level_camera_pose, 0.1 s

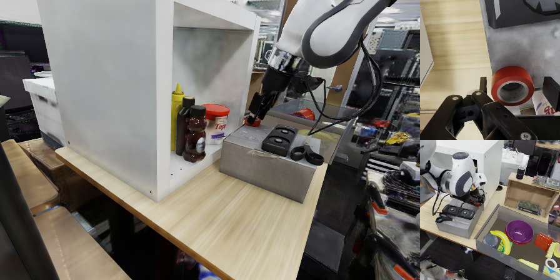R 169 192 634, -22 96 18, -62 0 -78, 67. Camera 313, 4 40 91, 100 -10 0
R542548408478596518438500422067

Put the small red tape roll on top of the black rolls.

R540549411477596518438500422067
